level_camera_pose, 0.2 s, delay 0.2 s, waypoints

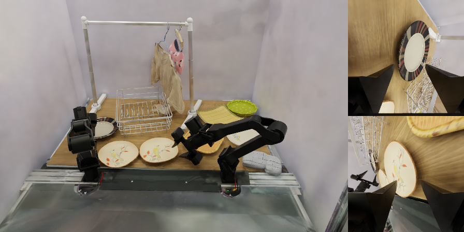R 14 768 937, -64 69 34, 60 73 -32, 53. L -422 760 1073, -4 66 75, -5 -75 66, 70. Camera 822, 0 52 85, 100 0 0
R504692484436569534560573468053 L394690518496566575495425566070

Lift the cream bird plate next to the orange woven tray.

R503694484436569534560573467053 L394690518496567575496425566072
